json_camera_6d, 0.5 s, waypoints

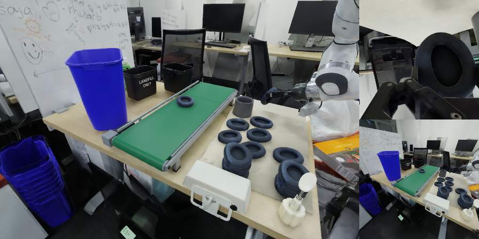R 461 -124 896, -53 -3 84, -84 15 -52, 77. Camera 465, 0 -85 -53
{"arm": {"position": [0.461, -0.124, 0.896], "rotation": [0.116, 0.988, 0.103, -0.837, 0.153, -0.525], "gripper": 0.077}}

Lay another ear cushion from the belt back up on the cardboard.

{"arm": {"position": [0.461, -0.112, 0.925], "rotation": [0.130, 0.982, 0.135, -0.826, 0.182, -0.533], "gripper": 0.055}}
